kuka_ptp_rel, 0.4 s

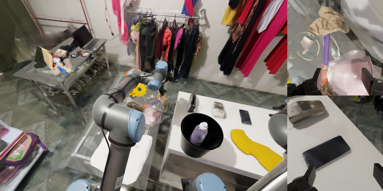R joints -149 -145 -46 -91 136 -107, 452 -958 198, 54 49 -68, 66 -75 0, 88. L joints -116 -130 -64 -66 93 32, 665 -150 224, 18 -4 -98, -84 -53 -13, 64. Camera -119 9 1035, 68 -3 -73, -5 -100 0

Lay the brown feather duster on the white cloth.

L: PTP_REL {A1 1.27, A2 -8.70, A3 7.28, A4 -3.07, A5 3.38, A6 1.61}
L: GRIP(58.1)
